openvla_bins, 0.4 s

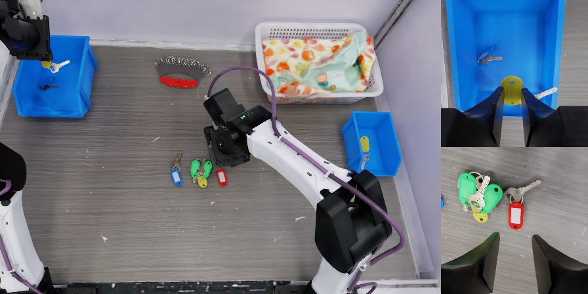R 9 40 838, -21 17 96, 95 -21 24, 38. L -433 -227 811, -11 -23 97, 99 1 11, 21. Camera 849, 7 -41 -91

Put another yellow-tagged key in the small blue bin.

122 133 138 120 132 123 113 124 127 138 126 127 129 43
